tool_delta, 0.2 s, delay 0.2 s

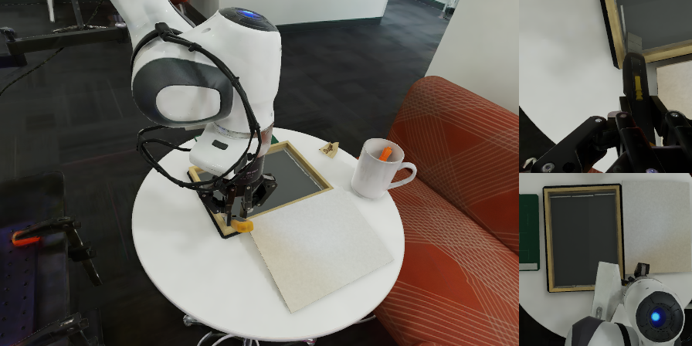R -3 462 386, -1 100 0, 96 1 28, 25. Camera 551, 6 67 74, 100 -9 0

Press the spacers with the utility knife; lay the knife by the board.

R500501501500499486475
